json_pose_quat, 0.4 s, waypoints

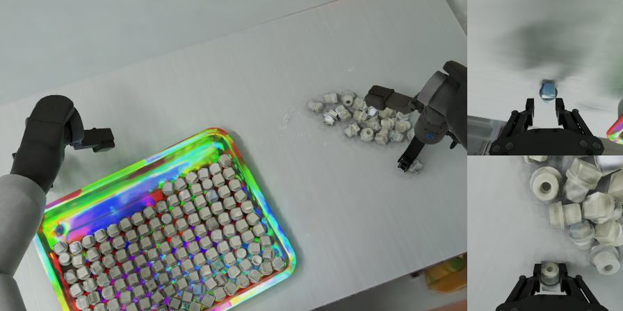R 459 -398 17, -9 -1 -100, 64 -76 -5, 23. L 545 368 41, 5 42 -91, -96 -23 -16, 29. Camera 108 33 1162, 35 -6 -94, -17 -99 0
{"right": {"position": [0.459, -0.398, 0.017], "rotation": [0.011, -0.938, -0.344, 0.042], "gripper": 0.023}, "left": {"position": [0.545, 0.368, 0.041], "rotation": [0.185, -0.775, 0.594, 0.108], "gripper": 0.029}}

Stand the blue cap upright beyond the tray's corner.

{"right": {"gripper": 0.000}, "left": {"position": [0.543, 0.367, 0.017], "rotation": [0.172, -0.780, 0.593, 0.105], "gripper": 0.028}}
